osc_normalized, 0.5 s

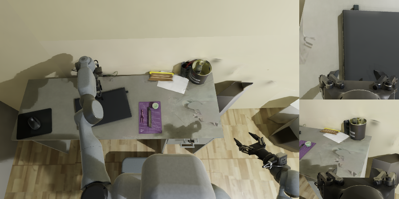R 288 -462 233, 75 29 -60, 35 -94 -2, 89. L 621 355 35, -17 -14 -98, -95 -24 20, 89. Camera 47 17 1242, 41 1 -91, 1 -100 -1

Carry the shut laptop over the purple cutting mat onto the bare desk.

[0.000, 0.000, 0.000, 0.000, 0.000, 0.000, -1.00, -0.013, -0.006, -0.096, 0.000, 0.000, 0.000, -0.99]
